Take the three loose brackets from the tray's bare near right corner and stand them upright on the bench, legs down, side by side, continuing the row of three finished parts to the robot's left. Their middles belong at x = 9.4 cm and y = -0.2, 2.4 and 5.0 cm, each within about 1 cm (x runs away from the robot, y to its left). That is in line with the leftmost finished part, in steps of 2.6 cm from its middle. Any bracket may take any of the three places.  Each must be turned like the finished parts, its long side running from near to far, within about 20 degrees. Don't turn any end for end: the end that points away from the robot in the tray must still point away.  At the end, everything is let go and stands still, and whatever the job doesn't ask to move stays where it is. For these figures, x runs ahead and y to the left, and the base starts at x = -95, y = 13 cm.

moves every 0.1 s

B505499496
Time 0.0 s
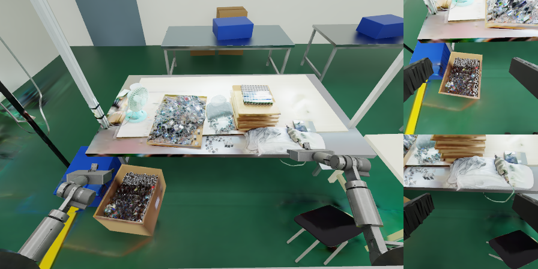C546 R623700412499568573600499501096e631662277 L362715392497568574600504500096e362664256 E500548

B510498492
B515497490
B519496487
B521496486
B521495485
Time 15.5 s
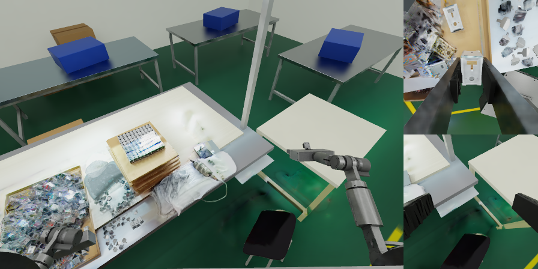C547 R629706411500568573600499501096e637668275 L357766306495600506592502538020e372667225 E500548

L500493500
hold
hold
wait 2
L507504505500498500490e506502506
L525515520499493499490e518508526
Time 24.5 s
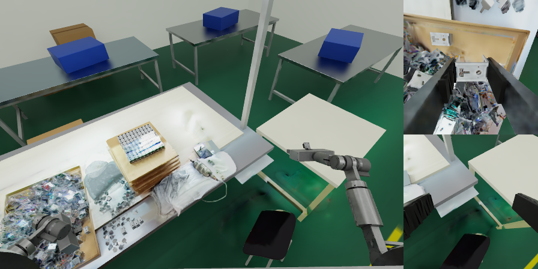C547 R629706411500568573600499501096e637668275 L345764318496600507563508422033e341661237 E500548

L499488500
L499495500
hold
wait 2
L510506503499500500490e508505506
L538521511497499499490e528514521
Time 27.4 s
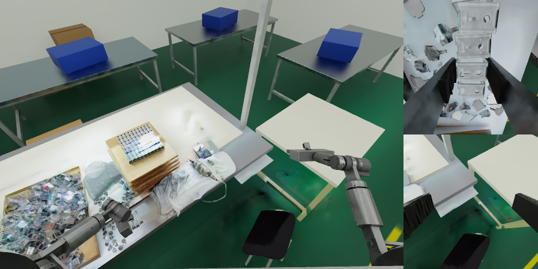C547 R629706411500568573600499501096e637668275 L396786338500600500559500420038e378669270 E500548

L500500500500500500510 B500500500
L500500500500500500500
L500504498
hold
hold
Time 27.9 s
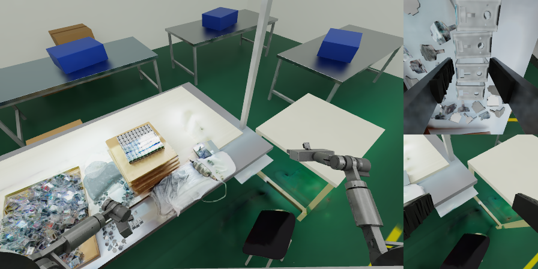C547 R629706411500568573600499501096e637668275 L396787338501600500560499420043e378669271 E500548

hold
L500494500
L500488500
L500487500
L500487500
L499489500
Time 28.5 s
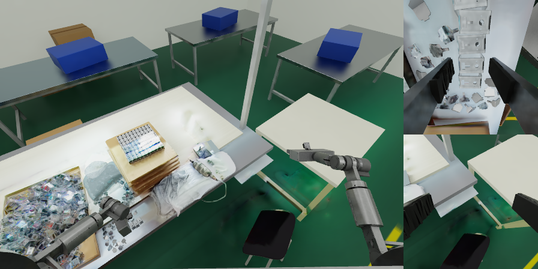C547 R629706411500568573600499501096e637668275 L396781338501600500559499419043e376669268 E500548

L499495500
hold
hold
hold
L465499495e479500491
L389491488502499502500e432495472
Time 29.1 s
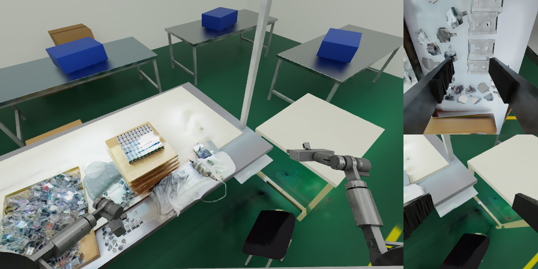C547 R630706411500568573600499501096e637668275 L381779336501600501560500420043e369669264 E500548

L340472488506500505500e402483460
L372466493506502505500e423479468
L446484496502501503500e469489487
L491497499
hold
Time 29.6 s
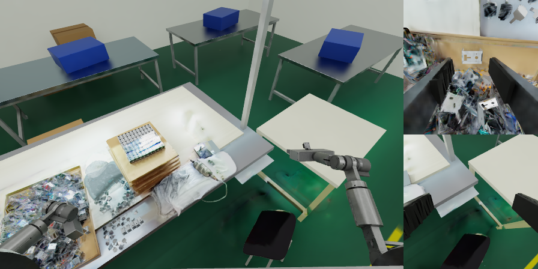C547 R629706411500568573600499501096e637668275 L341770333496600506559508419043e343663253 E500548

hold
hold
L500506500
L500512501
L500513501500501500500
L500513501
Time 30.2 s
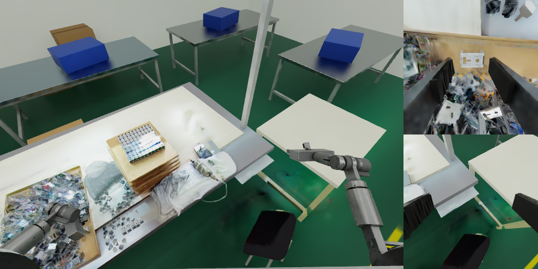C547 R629706411500568573600499501096e637668275 L341775333495600506558508419043e345664255 E500548

L501513501
L501508500
L500508500
L500512501
L500509501
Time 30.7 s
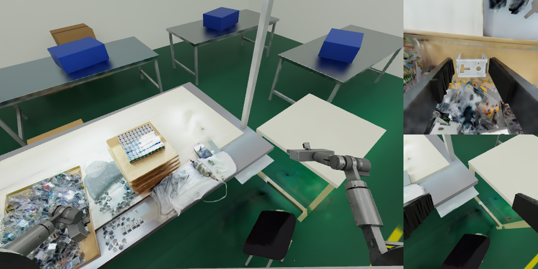C547 R629706411500568573600499501096e637668275 L341780334496600506558508419043e347664258 E500548

L500505501
L501502500500501500481
L501500500500501500481
L500500500500501500491
L500500500500500500491
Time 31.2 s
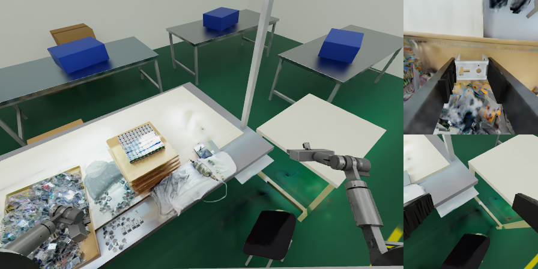C547 R629706411500568573600499501096e637668275 L341781334496600506558508419033e347665259 E500548

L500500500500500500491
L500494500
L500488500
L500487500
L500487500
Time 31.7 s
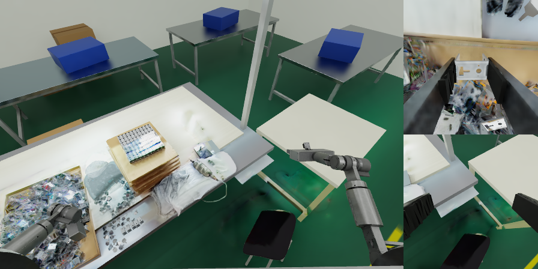C547 R629706411500568573600499501096e637668275 L341777334496600506557508418033e346664257 E500548

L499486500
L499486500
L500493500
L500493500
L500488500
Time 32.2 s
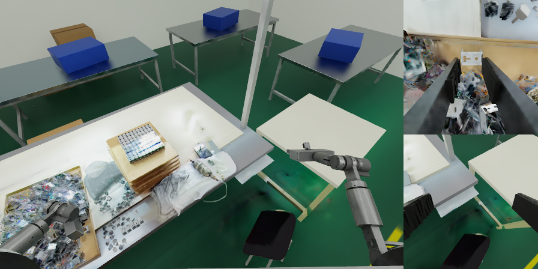C547 R629706411500568573600499501096e637668275 L341771334496600506557508418025e343663254 E500548

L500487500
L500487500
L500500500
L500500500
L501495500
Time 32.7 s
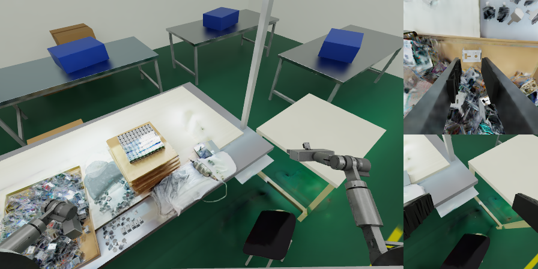C547 R629706411500568573600499501096e637668275 L341767334496600506557508418024e342663253 E500548

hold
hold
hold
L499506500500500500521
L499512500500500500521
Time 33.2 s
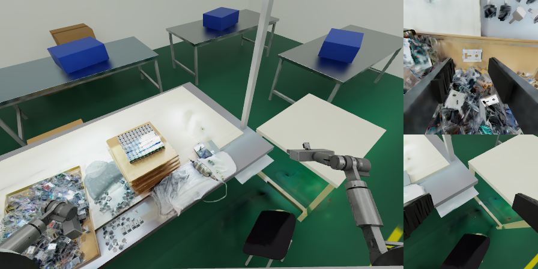C547 R629706411500568573600499501096e637668275 L341768334495600507558508419041e342663253 E500548

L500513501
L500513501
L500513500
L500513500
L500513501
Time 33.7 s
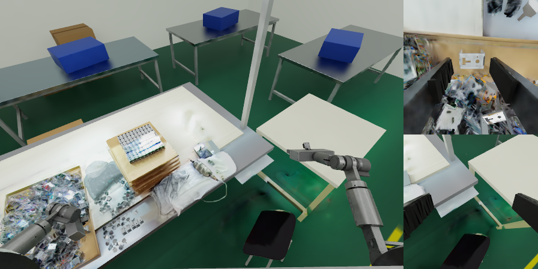C547 R629706411500568573600499501096e637668275 L341775334496600506558508419045e345664256 E500548

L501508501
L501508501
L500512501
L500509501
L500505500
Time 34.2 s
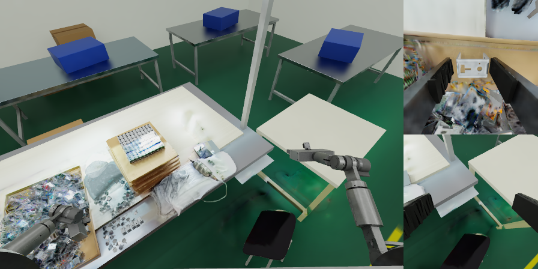C547 R629706411500568573600499501096e637668275 L341781334495600506558508419045e347664259 E500548

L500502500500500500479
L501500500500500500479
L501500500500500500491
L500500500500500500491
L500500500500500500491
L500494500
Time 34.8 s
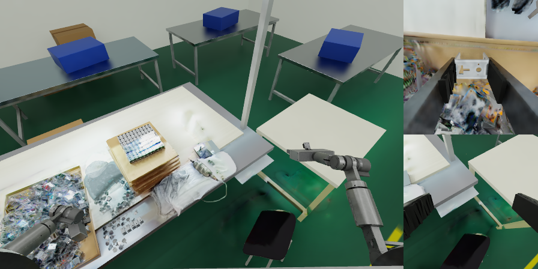C547 R629706411500568573600499501096e637668275 L341781334496600506558508419033e347664259 E500548

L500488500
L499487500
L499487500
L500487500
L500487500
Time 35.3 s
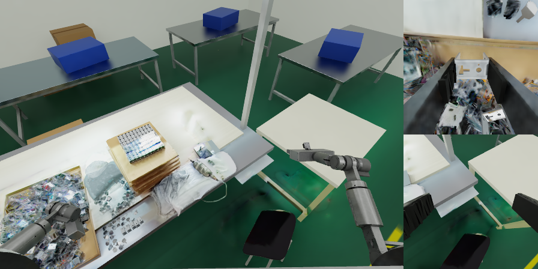C547 R629706411500568573600499501096e637668275 L341774334496600506558508419033e345664256 E500548

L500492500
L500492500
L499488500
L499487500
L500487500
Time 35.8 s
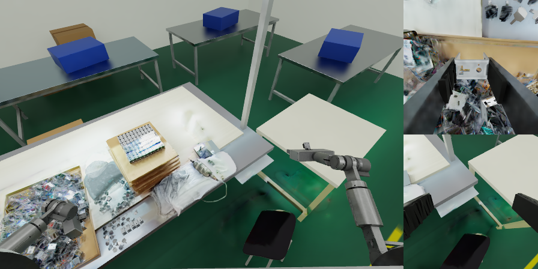C547 R629706411500568573600499501096e637668275 L341767334496600506557508419033e342663254 E500548

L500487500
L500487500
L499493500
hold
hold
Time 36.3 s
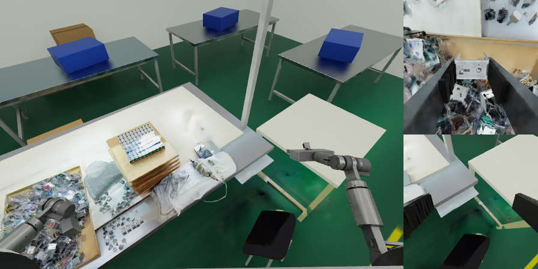C547 R629706411500568573600499501096e637668275 L341764334496600507558508419033e343663253 E500548

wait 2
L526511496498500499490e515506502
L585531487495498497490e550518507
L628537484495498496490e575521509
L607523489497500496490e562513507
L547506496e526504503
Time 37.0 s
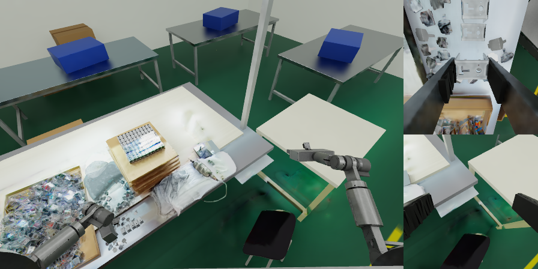C547 R629706411500568573600499501096e637668275 L382776329500600500559500420033e365669256 E500548

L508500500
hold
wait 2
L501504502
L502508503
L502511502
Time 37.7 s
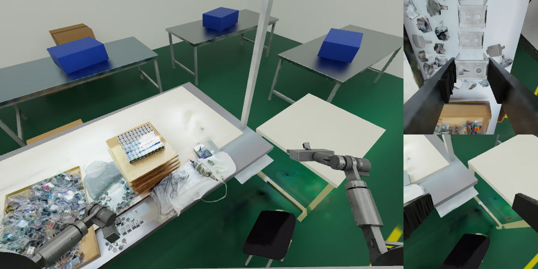C547 R629706411500568573600499501096e637668275 L385779330500600500560500420033e367669258 E500548

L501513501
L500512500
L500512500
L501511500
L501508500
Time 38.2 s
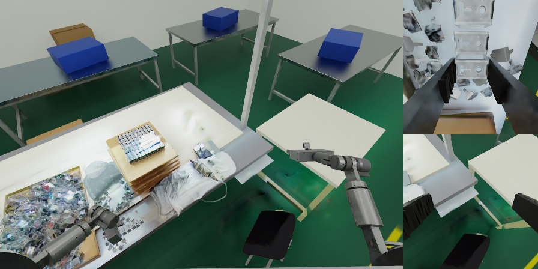C547 R629706411500568573600499501096e637668275 L385785330500600500560500420033e369669261 E500548

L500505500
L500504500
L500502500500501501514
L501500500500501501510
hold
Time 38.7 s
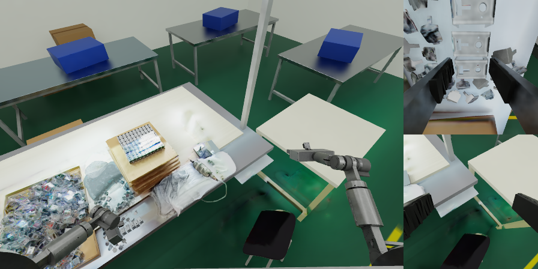C547 R629706411500568573600499501096e637668275 L385786330500600500559500419043e370669261 E500548

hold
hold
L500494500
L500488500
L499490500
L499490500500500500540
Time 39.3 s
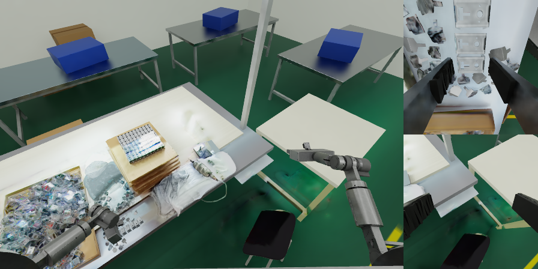C547 R629706411500568573600499501096e637668275 L385783330500600500559500419043e369669260 E500548

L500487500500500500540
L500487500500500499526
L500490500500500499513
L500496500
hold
